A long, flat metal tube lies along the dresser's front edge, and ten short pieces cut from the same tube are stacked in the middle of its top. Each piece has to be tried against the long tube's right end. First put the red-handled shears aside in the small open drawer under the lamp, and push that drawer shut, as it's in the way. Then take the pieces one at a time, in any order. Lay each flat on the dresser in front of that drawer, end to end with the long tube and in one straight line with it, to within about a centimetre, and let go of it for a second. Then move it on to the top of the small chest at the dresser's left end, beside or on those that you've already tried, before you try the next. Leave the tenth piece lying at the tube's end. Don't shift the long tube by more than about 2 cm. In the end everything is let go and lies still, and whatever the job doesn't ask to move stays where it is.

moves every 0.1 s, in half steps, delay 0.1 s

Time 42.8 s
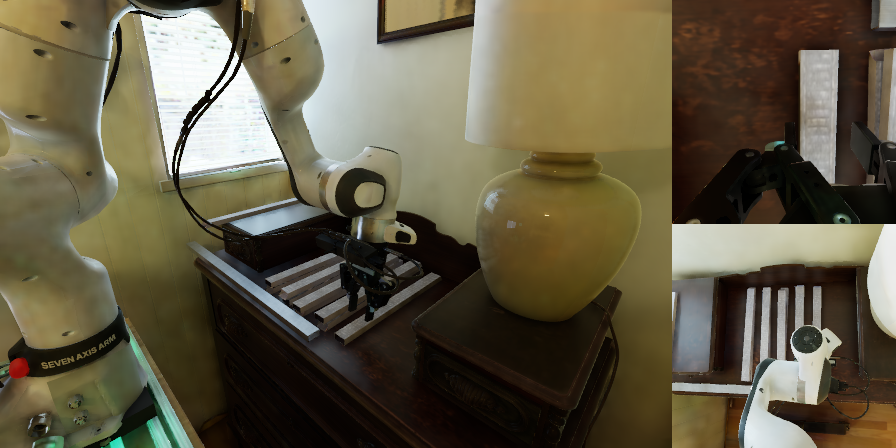C520 R512606400487599489431499573047e451458361

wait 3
R498518501
R498536501
R498548501
R496552501
R499538503
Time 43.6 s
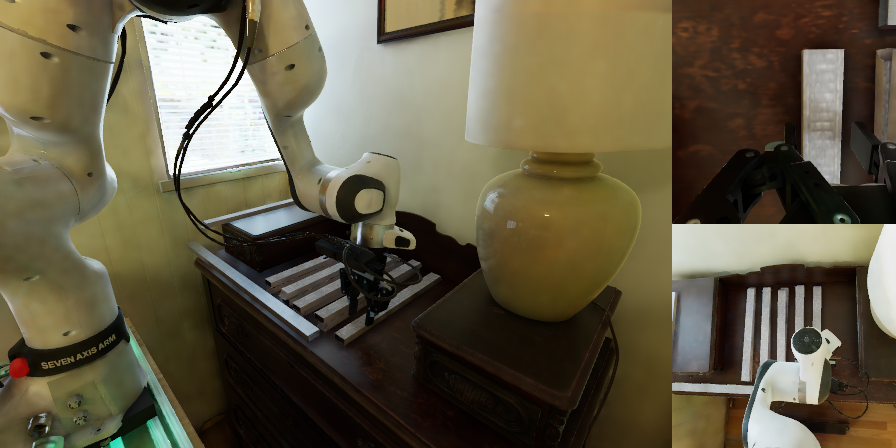C520 R512610400488599489431500573047e453460362

R501522504
R506510504
R508502504
R508500504500500500460
R505502502498500501460
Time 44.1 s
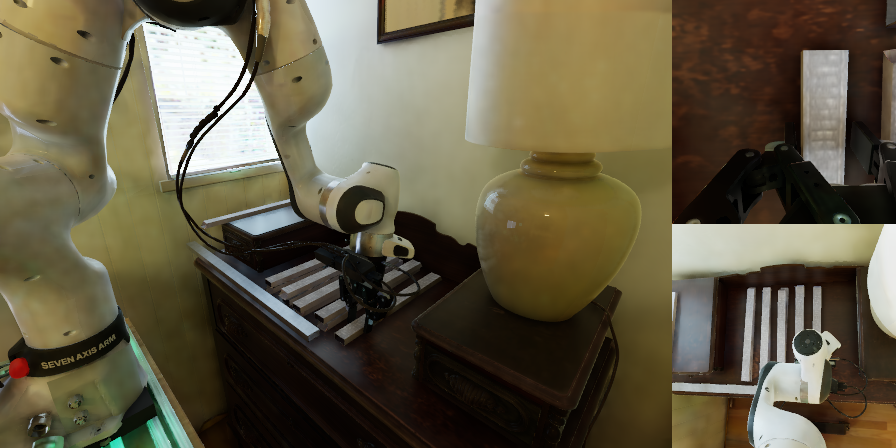C520 R512613400487599489431499573045e455462362

R500502500498500501460
R497504499498500501466
R497504499499500503468
R497504497499500503468
R497504497499500503468
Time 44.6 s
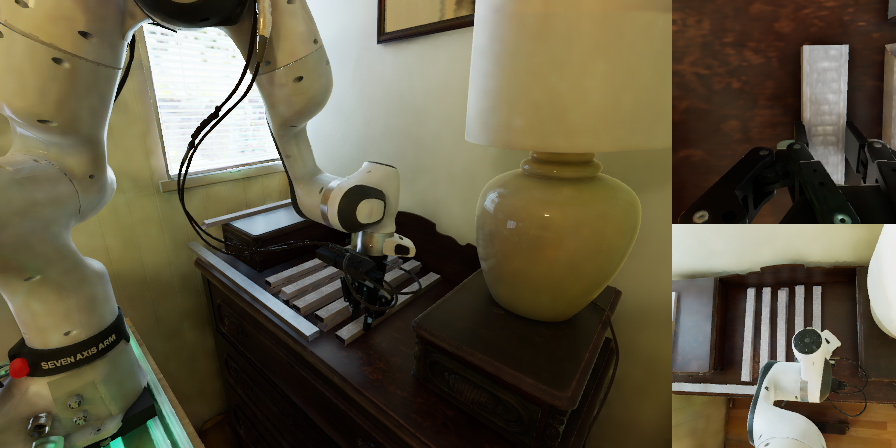C520 R513613401488599489431500573032e455462362

R497504497
R497504497
R497504497
R497504497
R492472496
R489442493
R454412509500518500490
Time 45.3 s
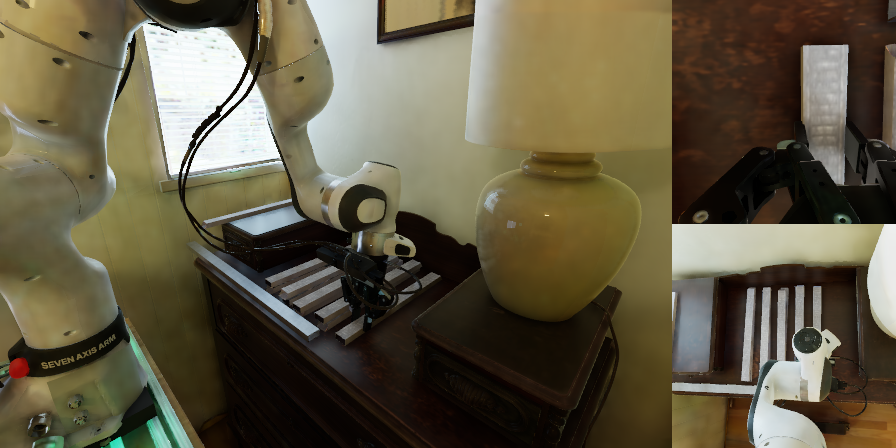C520 R512613401487598488431500573032e455461363

R419386524502536499490
R376398546501560497490
R345422554500574496490
R327450558499582496490
R324468559498586494490
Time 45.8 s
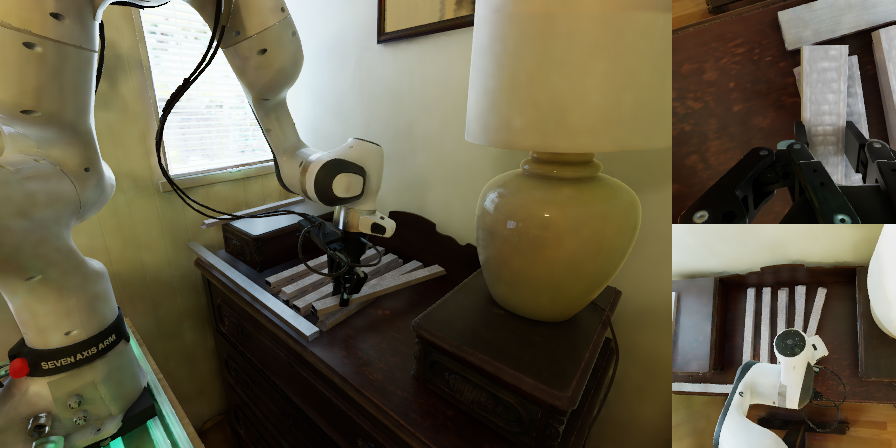C520 R497602410482598493456498590032e443454364

R333476560499590492490
R344478556498590490490
R361478545500592489490
R377478537498592490490
R404478519498592490490
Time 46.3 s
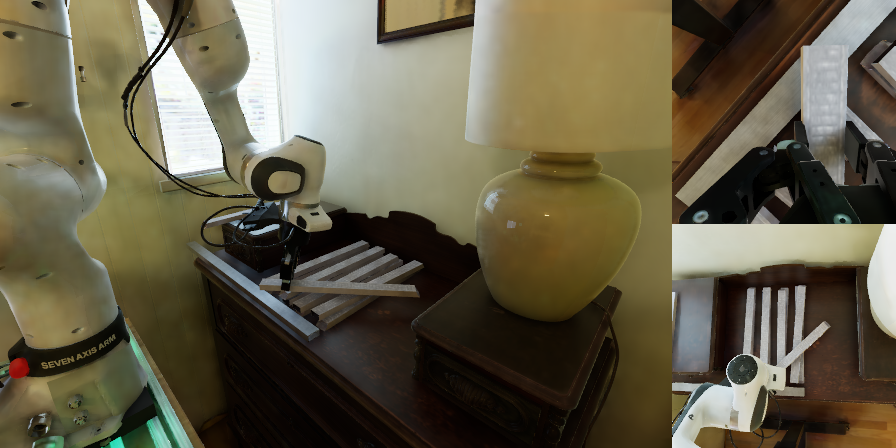C520 R465601425480598502511500599032e429448368

R429478505498592488490
R481480466498590488490
R524480431498588488490
R576482389498566490490
R611482358498546490490
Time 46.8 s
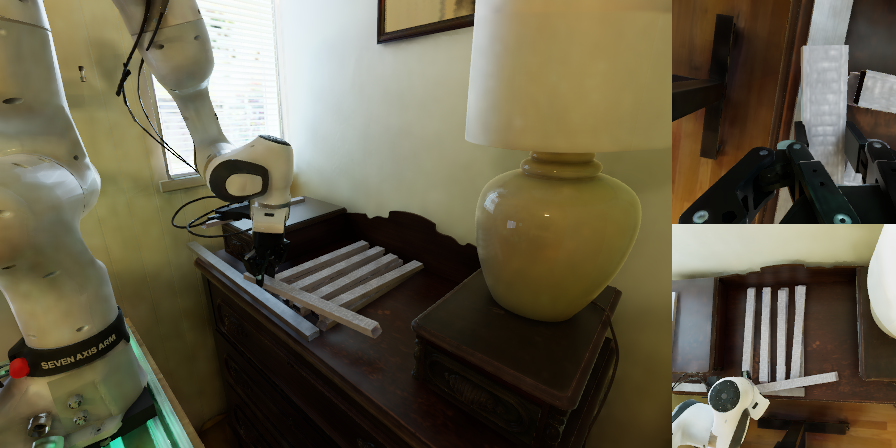C520 R455600426484598510561502579032e420446368

R635484341501528491490
R638486338502512493490
R634486339500502494490
R631486347
R626494361501494497490
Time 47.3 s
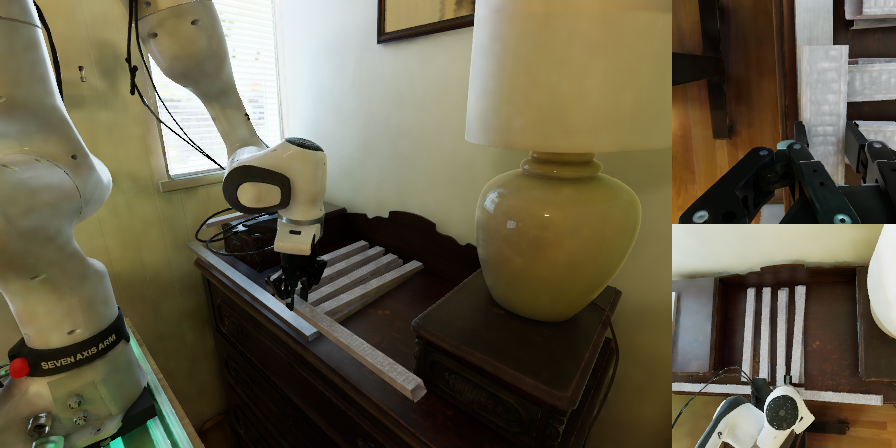C520 R479600399489599511574500567032e423445362

R623504371502492499490
R597536404503492501490
R573564432503494501490
R543572467503494503490
R526570490502494499490
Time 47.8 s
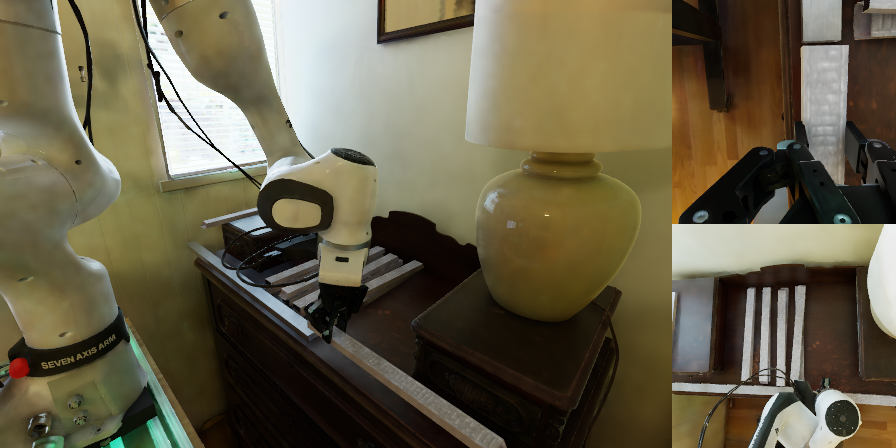C520 R497604378489599511574501567032e434448356

R519546499501494497490
R515520499500494496490
R514500497500496496490
R513490495500496494490
R511488494500498494490
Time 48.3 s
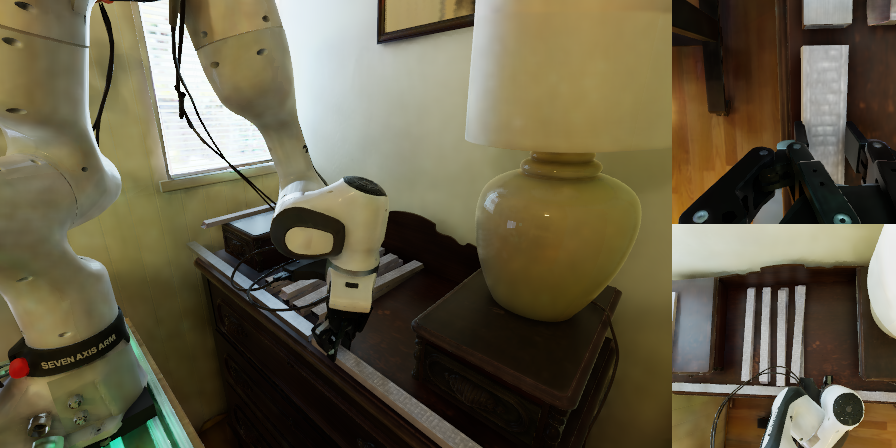C520 R499613379487599511573502569032e445454355

R508488493500498496490
R506488493
R504490494
R500490496
R499492496
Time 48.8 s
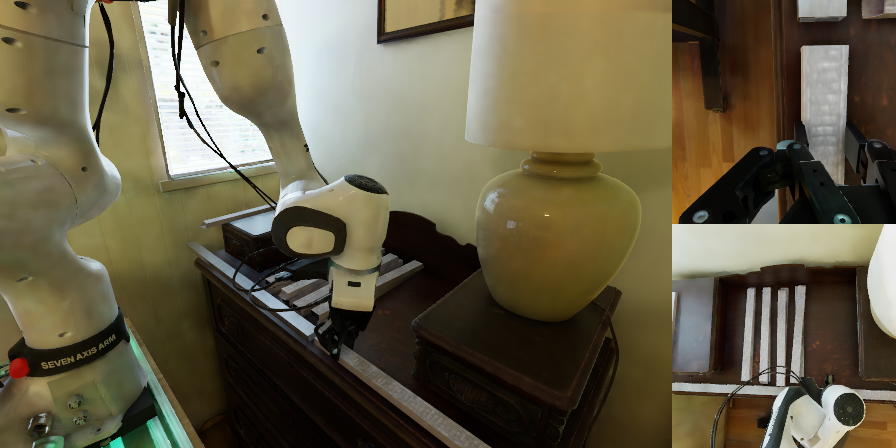C520 R500612378489599511572501569032e445453355

R496494495
R494496496
R492500496
R493500498
R496500500
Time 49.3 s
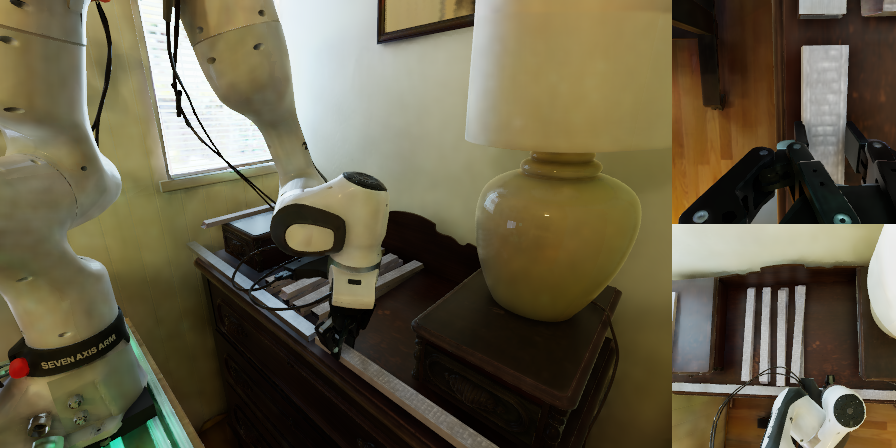C520 R500611378489599511572500569032e444453355

hold
hold
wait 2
R493506511
R487510518
R484512521499502498490
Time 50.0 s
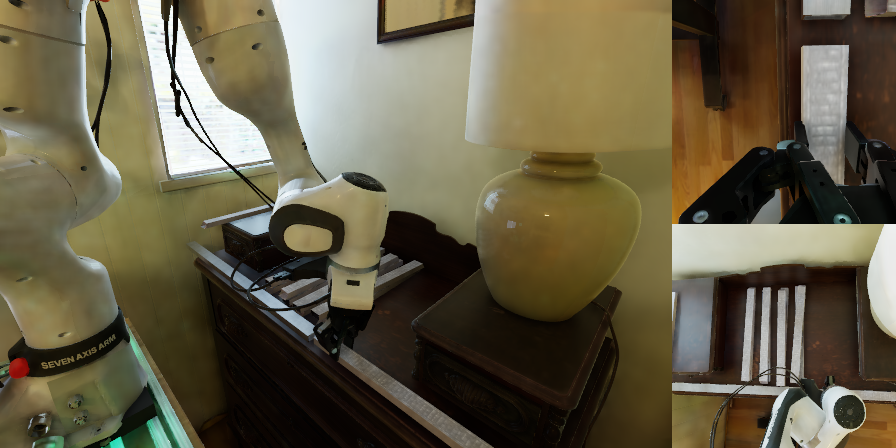C520 R500611378489599511572500569032e443453355

R483514523
R489512521
R494510517
R499508513
R502508512
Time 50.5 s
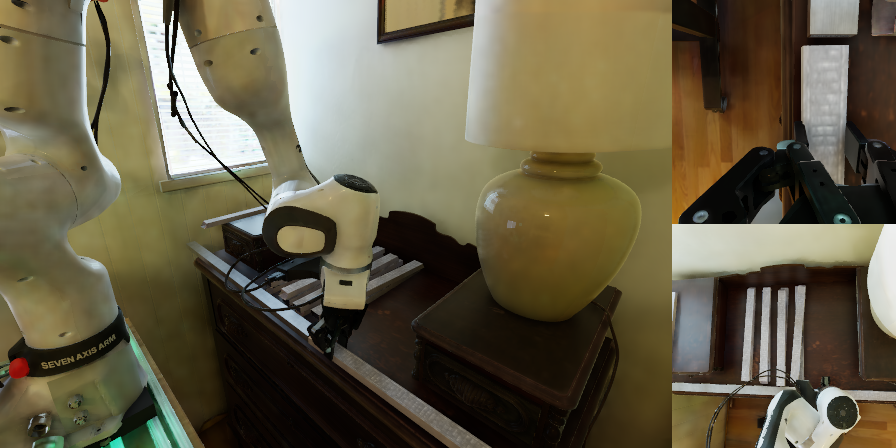C520 R497612379489599511571500570032e443453356

R502506512
R502506510
R501508508500502500515
R501508504500502500515
R502506499500500500515
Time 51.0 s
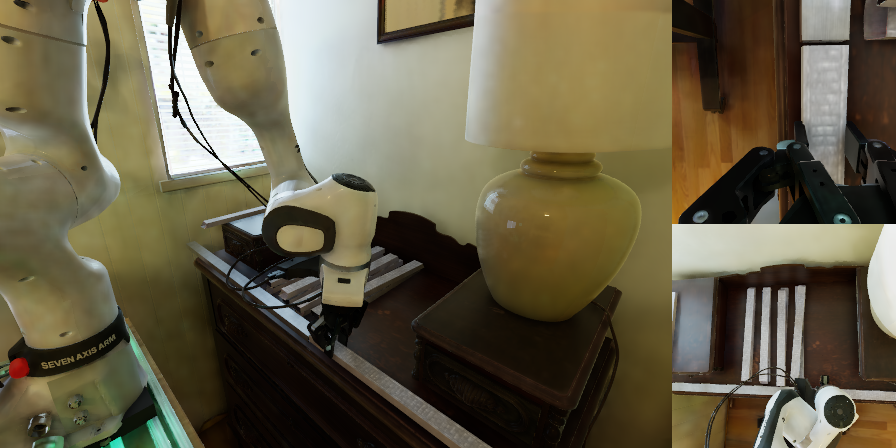C520 R497612381490599511572500569035e443453356

R502506499501500502508
hold
hold
hold
R504500499
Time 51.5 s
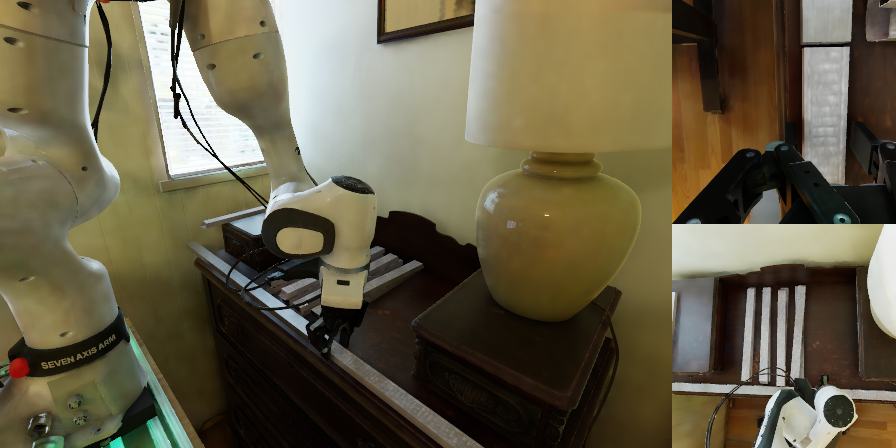C520 R497613381490599511573500569046e444453356

R504500499
hold
hold
hold
R499502496
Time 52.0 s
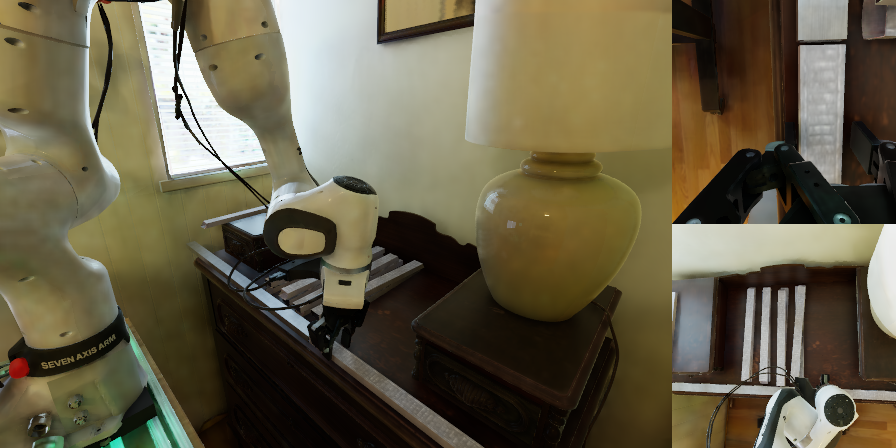C520 R498613381490599511573500568046e445453356

hold
R497502499
hold
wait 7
R500500500500500500460
R500500500500500500460
